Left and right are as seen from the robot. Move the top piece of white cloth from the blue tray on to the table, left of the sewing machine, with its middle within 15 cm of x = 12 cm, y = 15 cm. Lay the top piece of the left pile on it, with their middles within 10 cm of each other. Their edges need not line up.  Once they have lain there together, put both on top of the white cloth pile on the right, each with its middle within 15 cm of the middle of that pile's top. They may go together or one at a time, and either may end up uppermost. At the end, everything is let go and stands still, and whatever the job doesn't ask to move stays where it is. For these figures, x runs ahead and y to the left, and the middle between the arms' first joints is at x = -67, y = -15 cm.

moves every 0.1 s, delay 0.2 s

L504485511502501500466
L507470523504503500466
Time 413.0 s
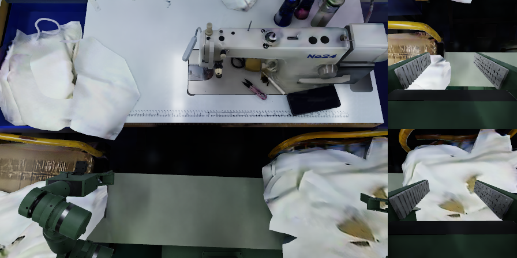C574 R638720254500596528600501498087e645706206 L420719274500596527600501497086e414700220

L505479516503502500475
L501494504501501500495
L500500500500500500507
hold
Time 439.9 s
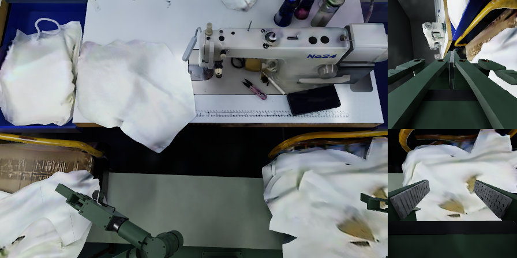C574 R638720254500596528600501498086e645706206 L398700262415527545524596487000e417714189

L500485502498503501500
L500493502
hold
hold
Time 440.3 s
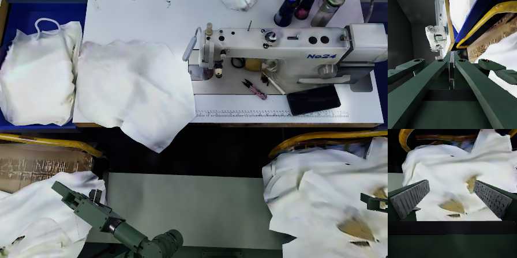C574 R638720254500596528600501498086e645706206 L398697263416527547523596486000e420714189

hold
L503505500500500500514
L505510499500499500513
L506512499500499500513e513503481
L506512499e516503477
L506514497
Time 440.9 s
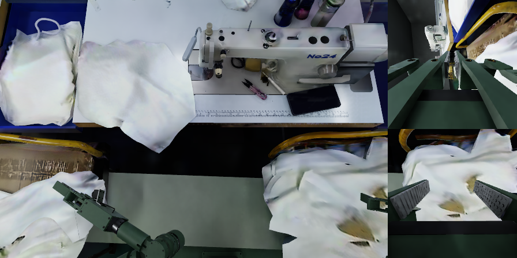C574 R638720254500596528600501498086e645706206 L400700263416527546523596487011e421714187

L506513499501499501500
L505510499
L505510499500499500515e512501485
L506512499500499500515e515500483
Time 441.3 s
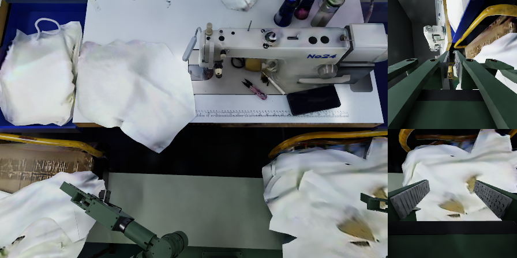C574 R638720254500596528600501498086e645706206 L402706262415526546522597488012e426715180

L506514497500499500511
L506513499
L506513499
L506512499e510499490
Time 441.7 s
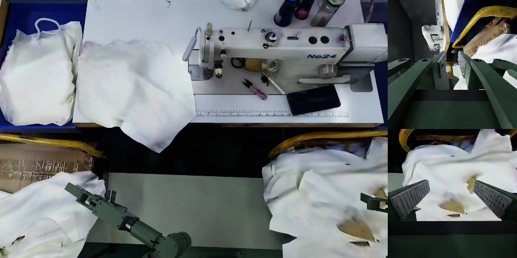C574 R638720254500596528600501498086e645706206 L405710262414525545523597488026e429715176

L506512499500499501500e512499490
L504510498
L504509499500499500513
L505512499500499500513
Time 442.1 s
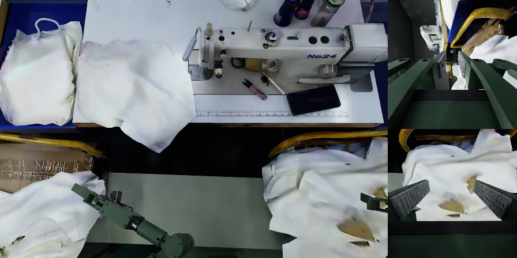C574 R638720254500596528600501498086e645706206 L407716261414525544522597489026e432715173

L506513499500500501510
L505513499
L505513499501499500500
L506512499e509499496
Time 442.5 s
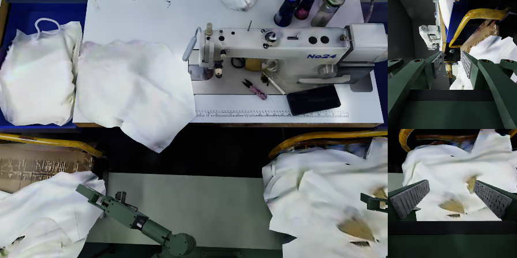C574 R638720254500596528600501498086e645706206 L409720261413524544521597489038e434715173

L506512500e509499496
L504510499
L503510499500499501509
L503512499500499501509
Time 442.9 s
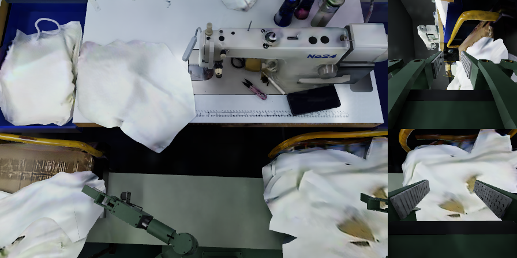C574 R638720254500596528600501498086e645706206 L412725261413524543521597490038e436715171

L504513500500500501507
L505513500
L504513499501499501500
L504513499
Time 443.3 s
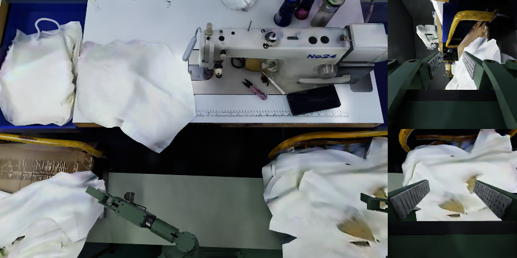C574 R638720254500596528600501498086e645706206 L413730261412522543520597490045e438714171

L504513499
L503509500
L503509500500500501506
L503512499501499501506
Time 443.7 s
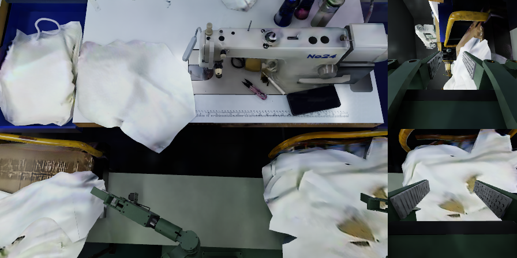C574 R638720254500596528600501498086e645706206 L415736260412521542519598491045e439714172

L503513499501499501505
L503513500
L503513500
L503513500
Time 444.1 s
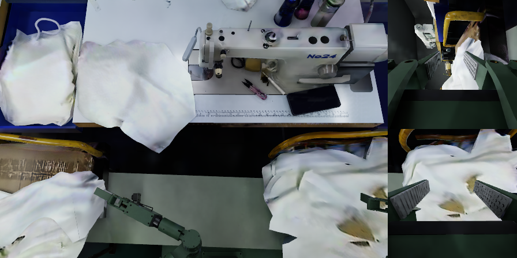C574 R638720254500596528600501498086e645706206 L416741260411520542518598492050e441714173

L502512500500499501500
L502510499
L502508500
L501508500501500501500
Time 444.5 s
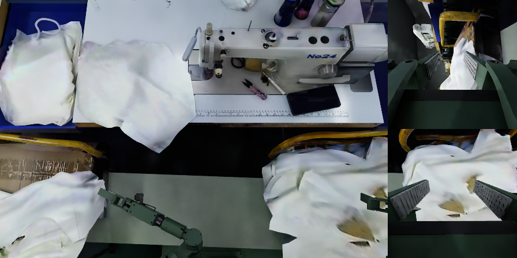C574 R638720254500596528600501498086e645706206 L417747260411519541517598492050e443714174

L501508500
L501507500
L501506500
L501506500
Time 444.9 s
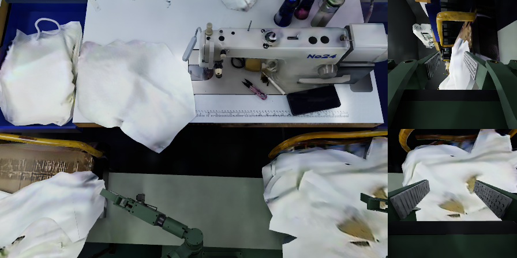C574 R638720254500596528600501498086e645706206 L418750260411518541516598493050e444713175

L501505500
L500504500
L500504500500499501500
L501504500
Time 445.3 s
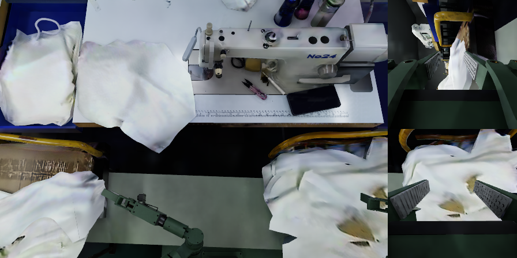C574 R638720254500596528600501498086e645706206 L418752260411518541516598493050e445713176

L501503500
L500503500
L500503500
L501503500
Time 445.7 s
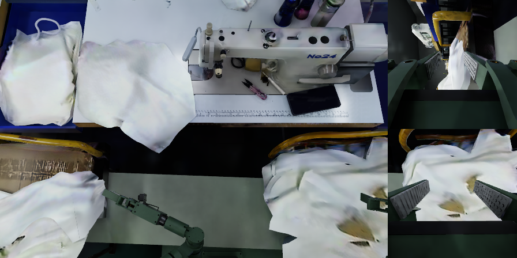C574 R638720254500596528600501498086e645706206 L418753260410517540515599493050e446713177

L501502500
L500502500
L500503500
L500503500
